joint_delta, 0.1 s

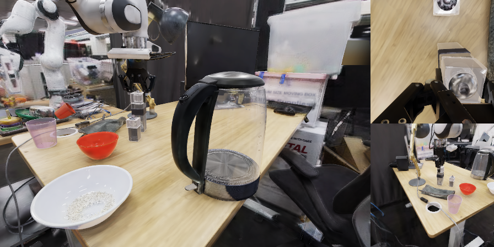R joints 2 30 1 -99 -1 128 -18, 660 37 125, -2 0 -100, -35 94 1, 46. Camera 126 -435 268, 85 43 -32, 46 -89 2

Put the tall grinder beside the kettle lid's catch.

R499483500481502518502460
